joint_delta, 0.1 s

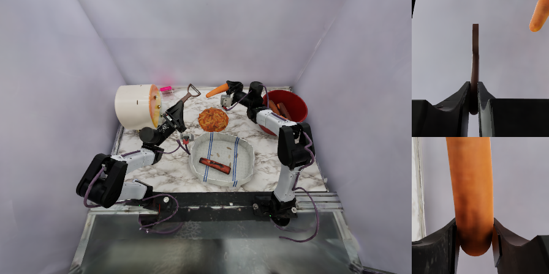R joints 18 116 82 27 -35 -84, 552 -50 238, 59 80 -10, 21 -3 98, 36. L joints -17 77 24 77 27 83, 349 150 310, 64 -68 35, 30 -20 -93, 10. Camera -110 16 853, 49 3 -87, 7 -100 0

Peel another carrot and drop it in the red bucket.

R487433433493576571464 L578368545221589348490
